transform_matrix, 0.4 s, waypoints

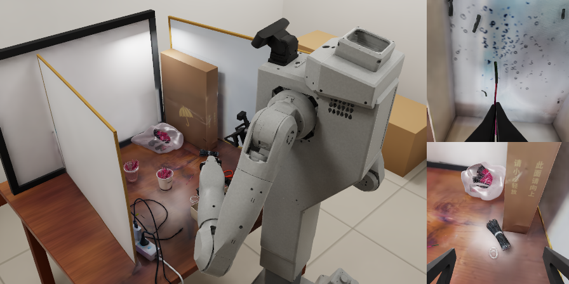R 441 -245 177, 93 1 -37, 1 -100 1, 89. L 309 102 52, 0 0 -100, -99 14 0, 1. Camera -518 1233 1337, 48 -67 -56, -81 -58 0
right matrix: 0.372 0.015 0.928 0.441 0.016 -1.000 0.009 -0.245 0.928 0.012 -0.372 0.177; gripper: 0.089
left matrix: -0.143 -0.990 -0.002 0.309 -0.990 0.143 0.000 0.102 0.000 0.002 -1.000 0.052; gripper: 0.001

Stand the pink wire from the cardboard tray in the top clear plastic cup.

right matrix: 0.372 0.015 0.928 0.441 0.016 -1.000 0.009 -0.245 0.928 0.012 -0.372 0.178
left matrix: -0.109 -0.994 0.005 0.314 -0.994 0.109 -0.030 0.102 0.029 -0.008 -1.000 0.074; gripper: 0.000
